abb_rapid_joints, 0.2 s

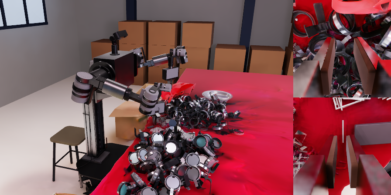R joints -20 100 6 -83 71 95 131, 321 -31 21, -3 2 -100, -65 -76 0, 8. L joints -16 64 -1 -108 74 -93 -52, 348 281 208, 0 0 -100, 50 86 0, 17. Camera 856 -1677 856, -32 88 -34, 94 34 0
T_ROB_R: MoveAbsJ [-19.6,99.5,6.4,-83.0,71.3,95.5,130.9], vmax, fine, tool0;
T_ROB_R: g_MoveTo 8.5;
T_ROB_L: MoveAbsJ [-15.6,64.0,-1.4,-107.9,74.1,-93.3,-52.4], vmax, fine, tool0;
T_ROB_L: g_MoveTo 17.3;

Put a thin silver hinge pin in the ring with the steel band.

T_ROB_R: MoveAbsJ [-19.8,99.6,6.2,-82.9,71.1,95.3,130.8], vmax, fine, tool0;
T_ROB_R: g_MoveTo 9.1;
T_ROB_L: g_MoveTo 17.9;
